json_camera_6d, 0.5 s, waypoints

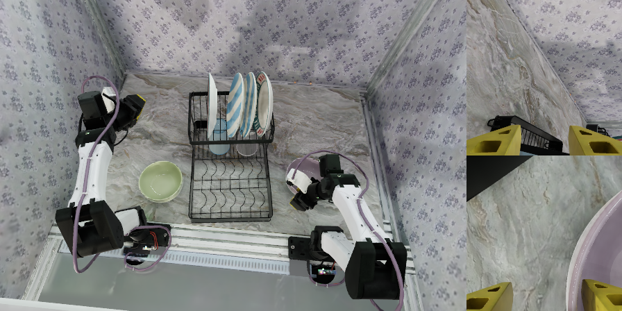R 221 143 945, -42 26 87, 54 -70 47, 42. L -302 -164 881, 38 -52 76, 51 -57 -64, 27. Camera 947, 1 -49 -87
{"right": {"position": [0.221, 0.143, 0.945], "rotation": [-0.730, -0.667, -0.152, 0.541, -0.699, 0.468], "gripper": 0.042}, "left": {"position": [-0.302, -0.164, 0.881], "rotation": [-0.775, -0.630, -0.050, 0.507, -0.574, -0.643], "gripper": 0.027}}

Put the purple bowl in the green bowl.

{"right": {"position": [0.226, 0.133, 0.950], "rotation": [-0.730, -0.667, -0.149, 0.565, -0.712, 0.417], "gripper": 0.000}, "left": {"position": [-0.302, -0.164, 0.881], "rotation": [-0.776, -0.629, -0.051, 0.507, -0.574, -0.643], "gripper": 0.028}}
